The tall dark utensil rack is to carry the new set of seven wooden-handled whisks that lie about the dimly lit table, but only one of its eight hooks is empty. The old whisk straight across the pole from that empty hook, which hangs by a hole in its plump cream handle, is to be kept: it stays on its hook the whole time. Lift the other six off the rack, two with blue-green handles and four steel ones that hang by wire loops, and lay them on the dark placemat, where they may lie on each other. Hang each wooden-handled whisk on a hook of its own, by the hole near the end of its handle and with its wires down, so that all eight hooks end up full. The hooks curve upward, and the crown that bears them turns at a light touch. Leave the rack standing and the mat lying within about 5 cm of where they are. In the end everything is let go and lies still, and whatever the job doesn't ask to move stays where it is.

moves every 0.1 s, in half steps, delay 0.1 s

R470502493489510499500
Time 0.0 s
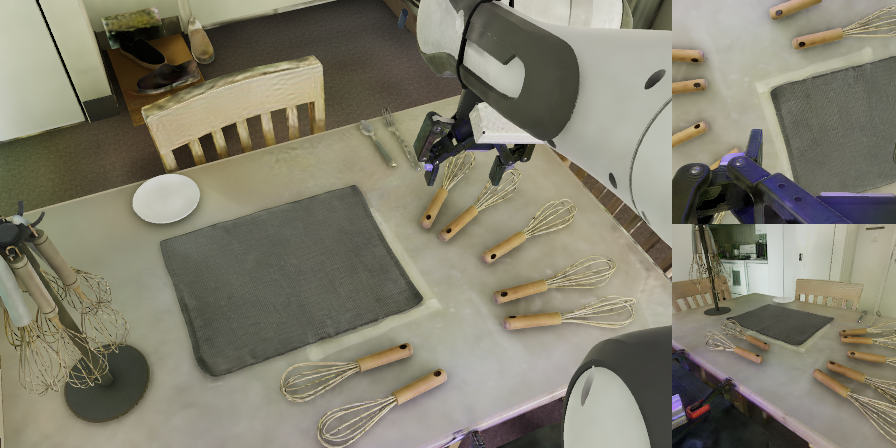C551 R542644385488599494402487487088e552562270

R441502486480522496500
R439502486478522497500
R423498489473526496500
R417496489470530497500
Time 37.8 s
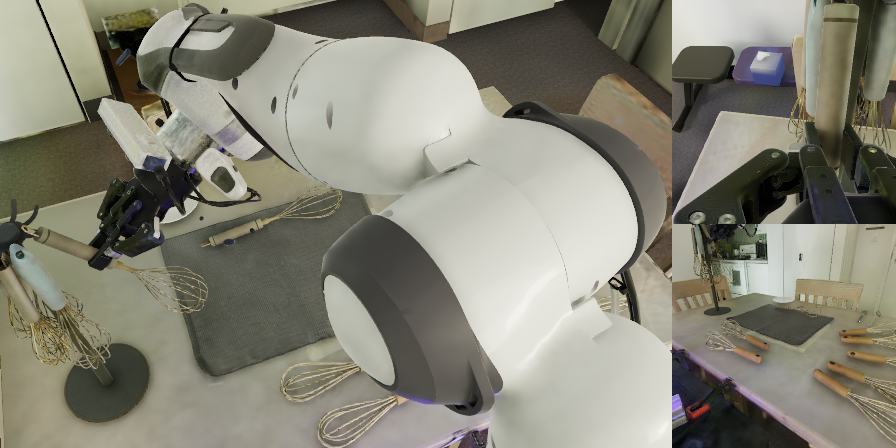C551 R421654362436553444441513580019e522571305

R496514533496464495490
R506506530496476495490
R514492525497486497490
R523478520497490497490
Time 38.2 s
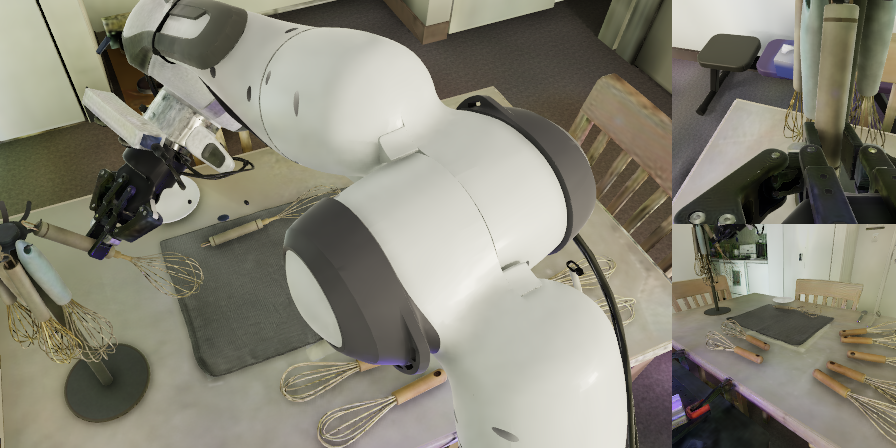C551 R420653366443553437433514573019e518576312

R523476513496490495490
R520474508496492495490
R530468522496492495490
R542462537494494494490
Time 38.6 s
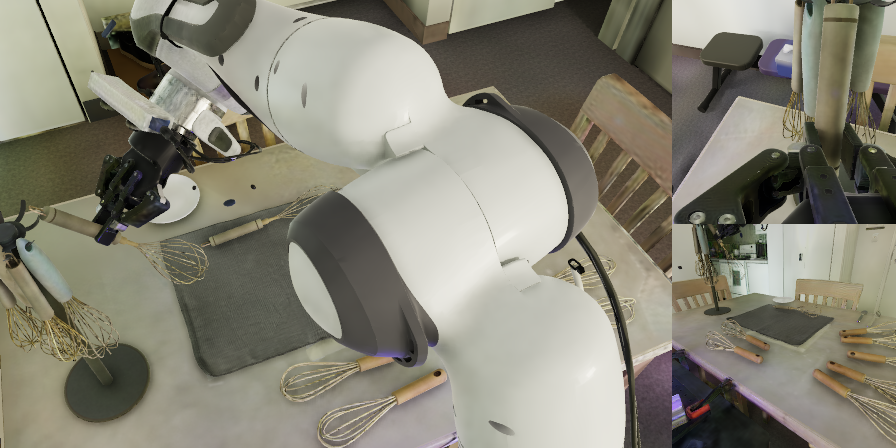C551 R423649369443553437432512572019e519576313

R538470534494494494490
R529486524495496491490
R516506511495494491490
R508516499494494489490
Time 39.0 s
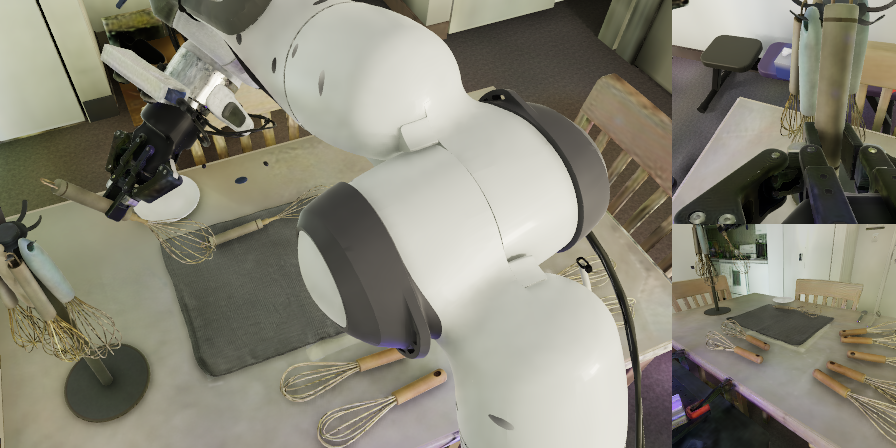C551 R427643373442552437432511572019e520576314

R506518498492494490490
R506518498492494490490
R503514501496496493490
R501510504496498495490
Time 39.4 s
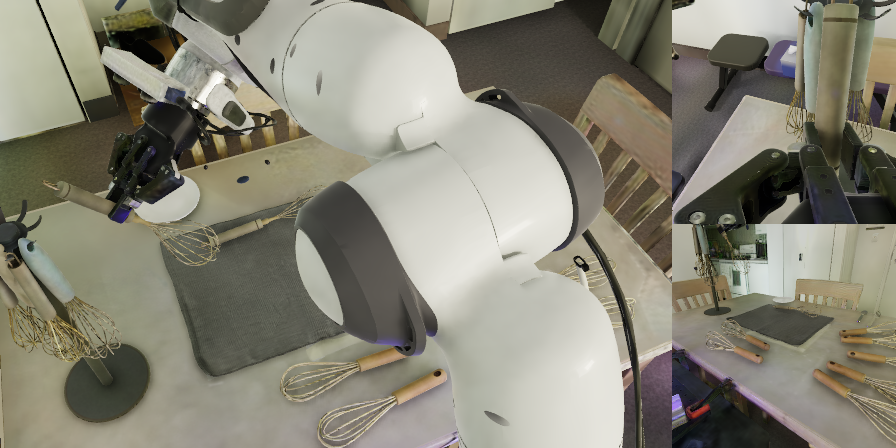C551 R427645373445553435430515570019e519577315

R501504504
hold
R503496501
R502496499
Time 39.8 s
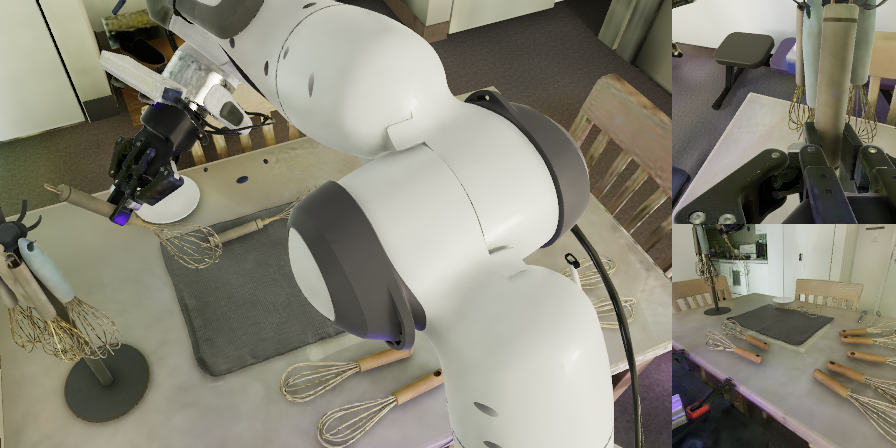C551 R427646373447553434430517570019e518578317

R502498499
R501498497
hold
R501498497
R501498497
R501498497
R524506515507502496490
R549516533512504492490
R567522550517506488490
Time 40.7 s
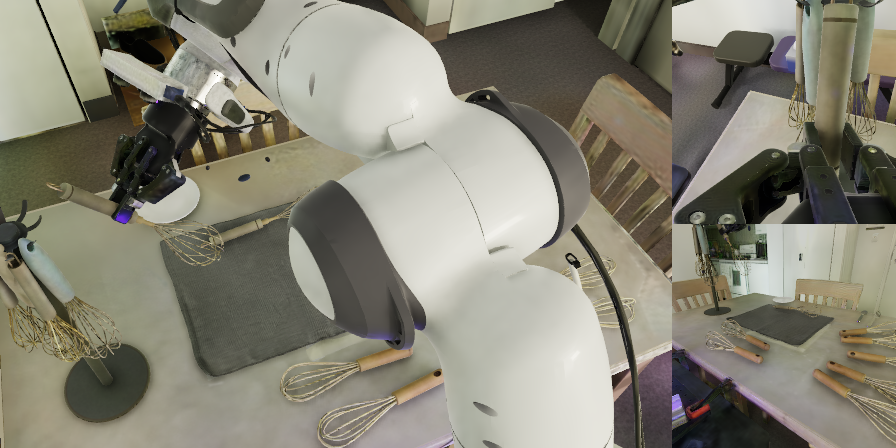C551 R430647375448555435431517570019e519578317

R554516541516506491490
R545532542520506489490
R539550542523508488490
R539568548529508484490
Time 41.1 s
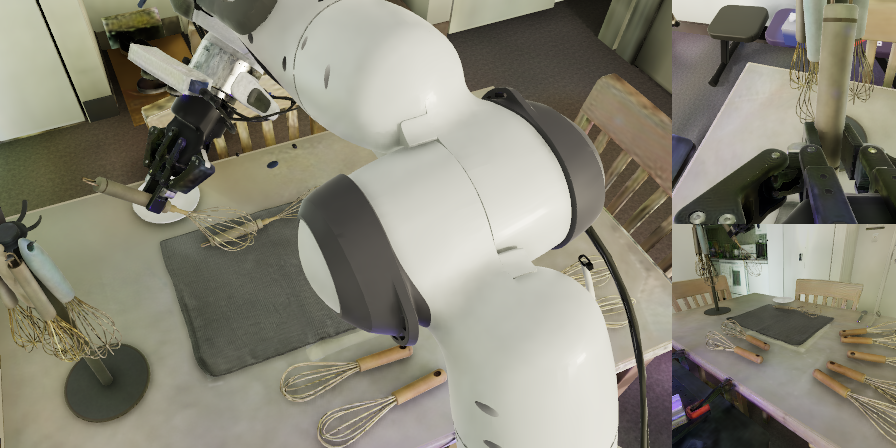C551 R438650382450563441435517574019e520578317

R530558534523506488490
R528564533525506487490
R528570533527506485490
R531580536528506482490
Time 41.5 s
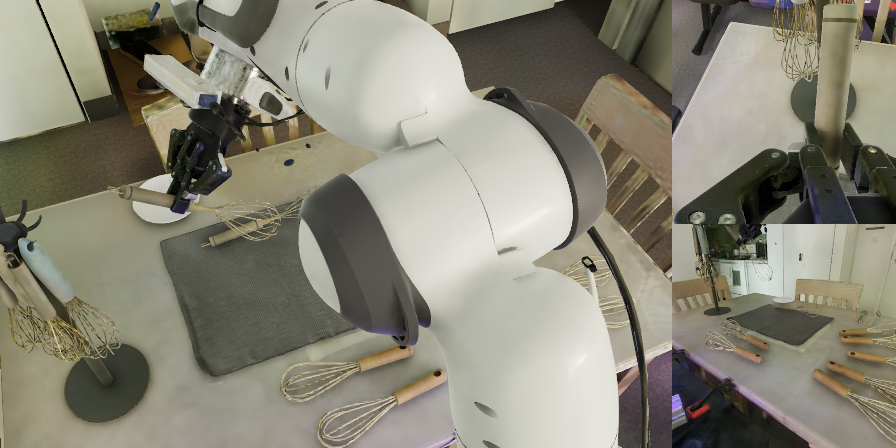C551 R443659389454573449439516578019e520577316

R523564526523504486490
R524566528523506486490
R526572534524506484490
R531582538527508481490
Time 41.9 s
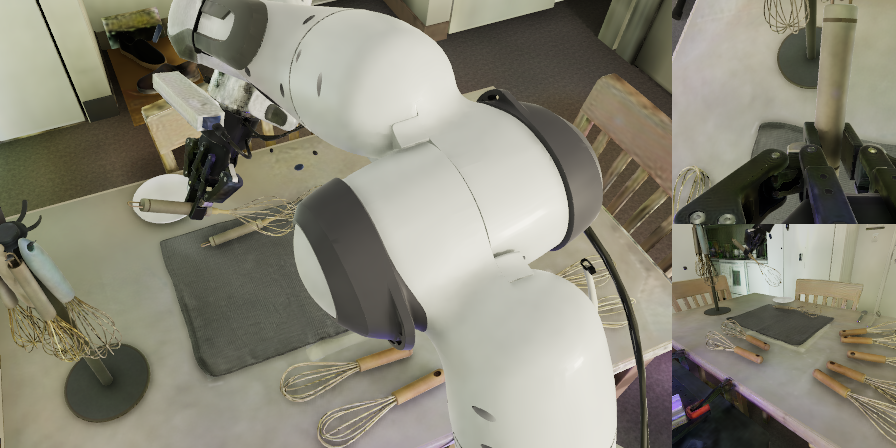C551 R447669394459581458443513581019e519577316

R524568528522506484490
R523572530522508482490
R524576536522508478490
R529586543524510475490
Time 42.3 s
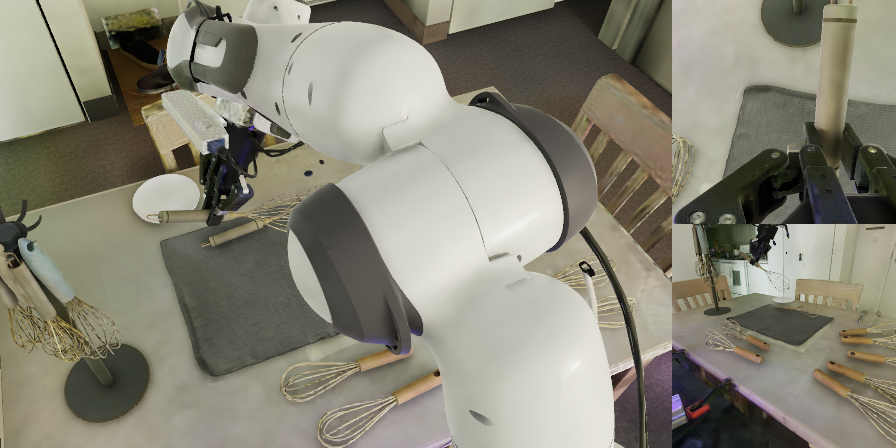C551 R452678399466588468446510584019e518578315

R521572533519508481490
R520576536519508481490
R524580541520508479490
R529588545523510474490
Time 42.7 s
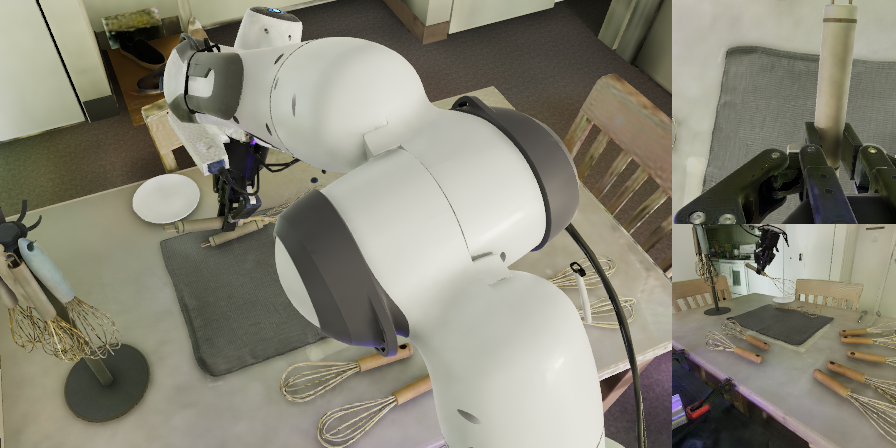C551 R456688404474594476451508587019e515579316

R523572537520506479490
R520576536520506479490
R521580537520508477490
R526590540521508474490
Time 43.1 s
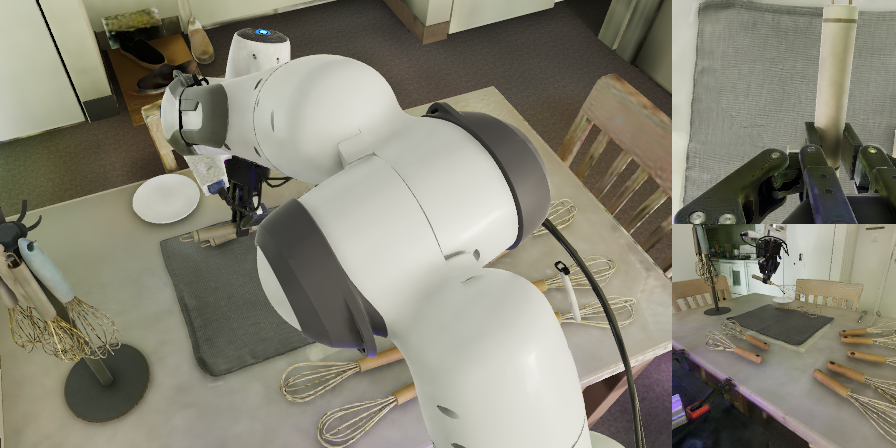C551 R460700410485598486456506589019e511583318

R519576532518506479490
R516582530518506479490
R516586530520506477490
R519594532522508472490
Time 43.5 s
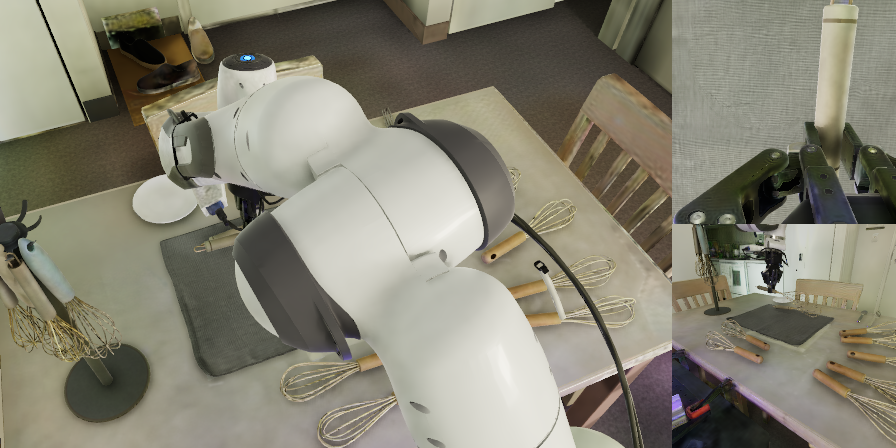C551 R463709413494600493459505591019e506587319

R513578525518506477490
R506578519515504482490
R501572516511502490490
R502566518510500492490
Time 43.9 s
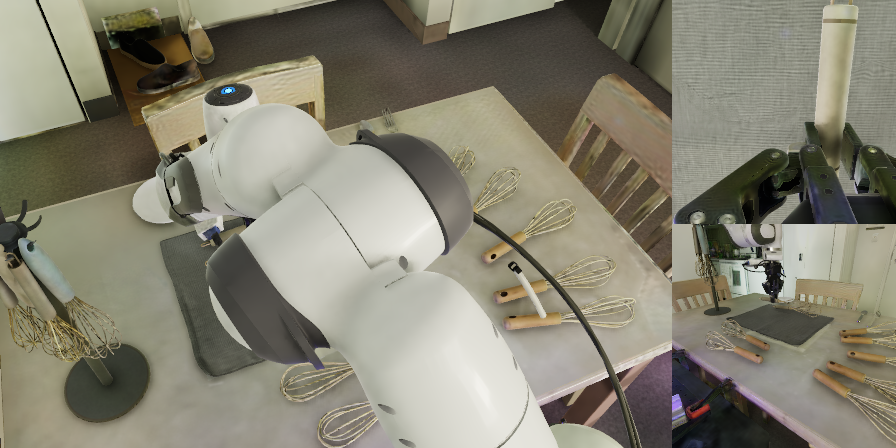C551 R465720414504600498463503593019e501592321

R502560518510500492490
R499552517508500493490
R497544516508500493490
R495538516507498496490
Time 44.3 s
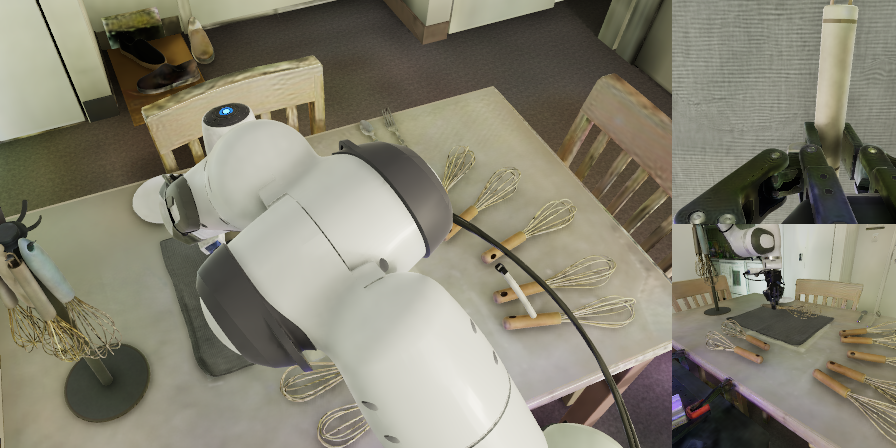C551 R466727415507600499464503593019e498596322

R495528516508498498490
R494526515508498498490
R496526512506498498490
R495528510506498498490
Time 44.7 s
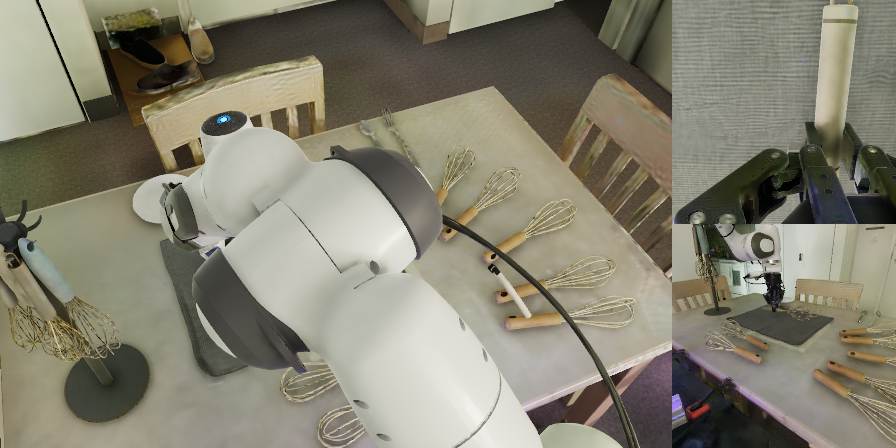C551 R466730415508600500464503593019e497598323

R493530511506498498490
R493526511506498500490
R493520511
R492516509
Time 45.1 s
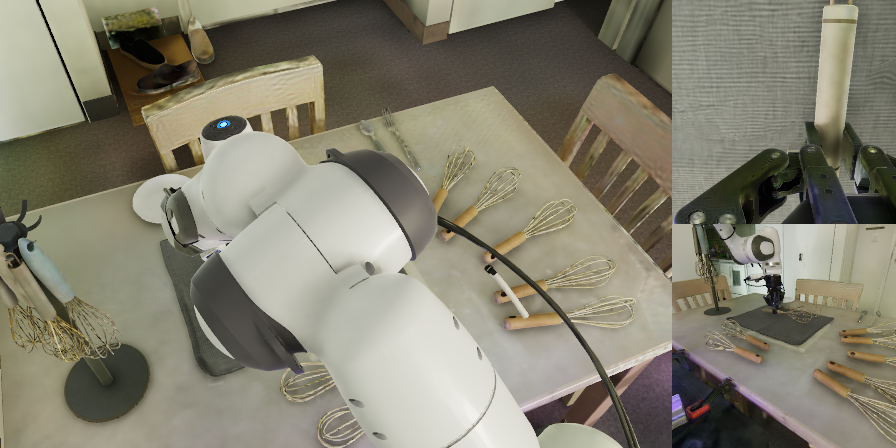C551 R467732416509600501464502593019e496599323

R490512508
R490512508
R491512505
R494510502
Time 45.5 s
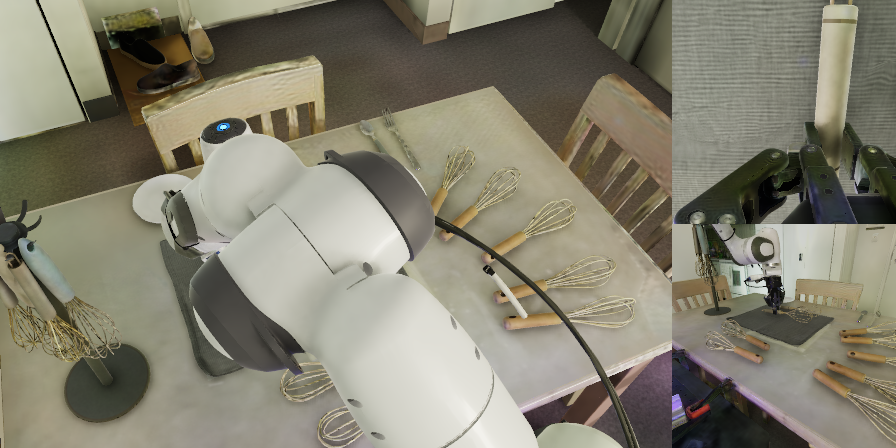C551 R466733417509600503463501593019e496600323

R496506501
hold
hold
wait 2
R499502498498500501514
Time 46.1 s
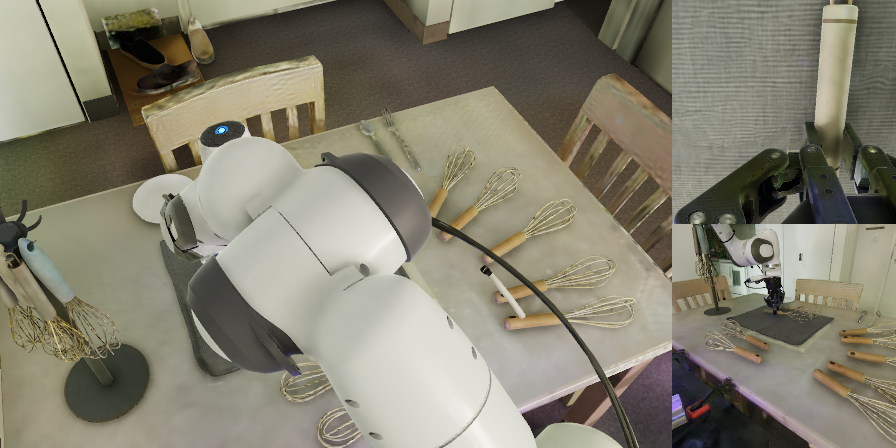C551 R466734417508600503463500593019e495601323

R499502498498500501514
R499502498498500501514
R500500500498500501507
hold
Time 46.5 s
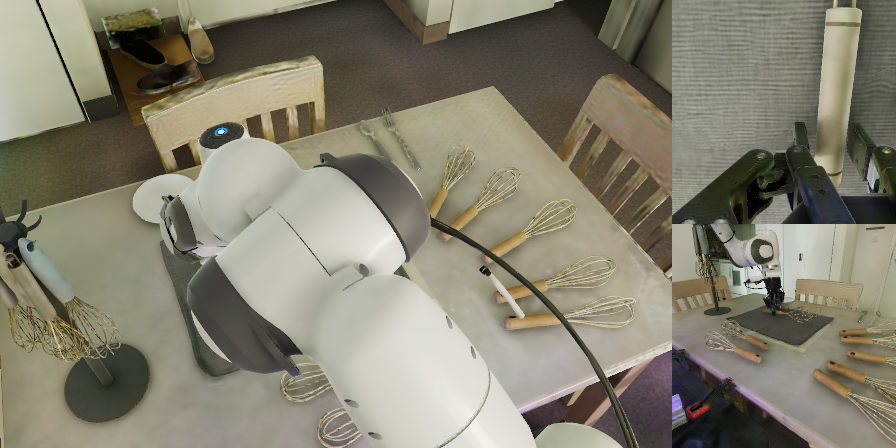C551 R465734416509600503463500593033e495601324

R501496502
R500496500
hold
R501498496
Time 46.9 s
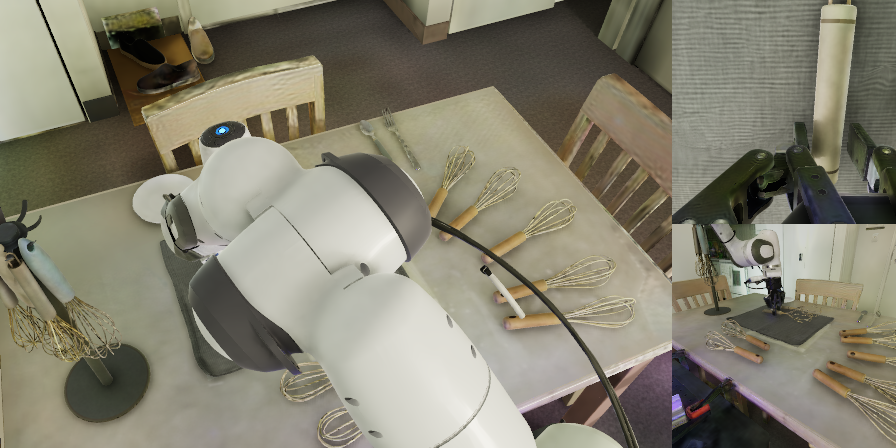C551 R466734417508600503463500593033e496600324

R501498496
R501498496
R500456494497502505500
R497414490495502510500
R493384479489506525500
R491364467485508537500
R490366449481508546500
